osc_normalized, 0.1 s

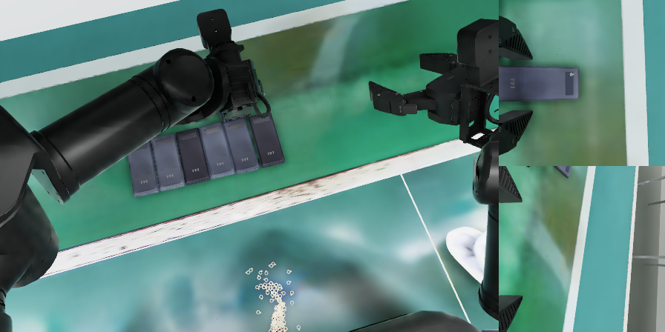R 479 -345 122, 77 21 -60, 25 -97 -2, 108. L 556 -68 18, 31 -1 -95, -2 -100 0, 65. Camera 150 12 743, 34 -10 -93, -28 -96 0

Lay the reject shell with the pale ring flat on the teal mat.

[0.000, 0.000, 0.000, 0.000, 0.000, 0.000, -1.00, 0.000, 0.000, 0.000, -0.003, 0.001, 0.004, 0.44]
